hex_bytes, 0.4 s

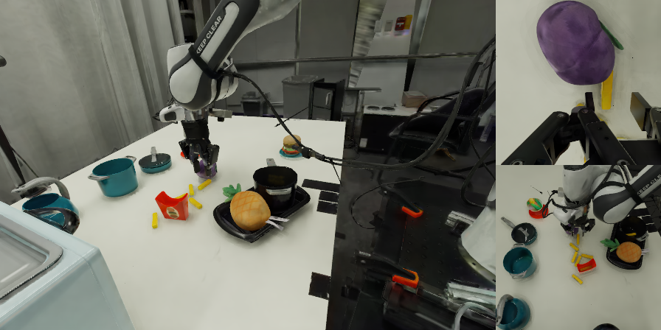R -159 352 646, 0 100 -1, 84 0 -54, 42. Camera 407, -3 47 88, 100 6 0

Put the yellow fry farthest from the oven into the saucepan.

7F880292580080080085C
